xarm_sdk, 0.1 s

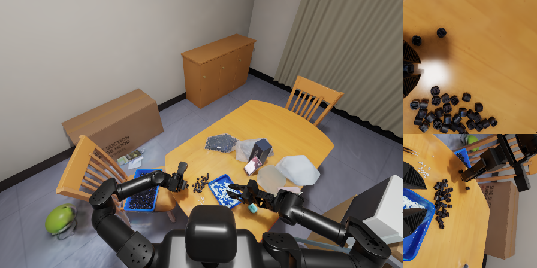R 343 -129 174, 46 76 -47, 86 -52 0, 26. L 422 144 54, 33 -15 -93, -34 -94 4, 14. Camera -62 22 1109, 67 1 -75, 0 -100 -1
right.set_servo_cartesian([343.1, -128.9, 174.0, 179.9, -61.9, 59.0])
right.set_gripper_position(236)
left.set_servo_cartesian([421.9, 143.5, 53.9, 177.8, -21.2, -19.0])
left.set_gripper_position(127)

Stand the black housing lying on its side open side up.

right.set_servo_cartesian([342.9, -128.9, 173.9, 179.8, -61.9, 59.1])
right.set_gripper_position(239)
left.set_servo_cartesian([399.0, 153.5, 54.7, 176.3, -33.4, -20.8])
left.set_gripper_position(86)
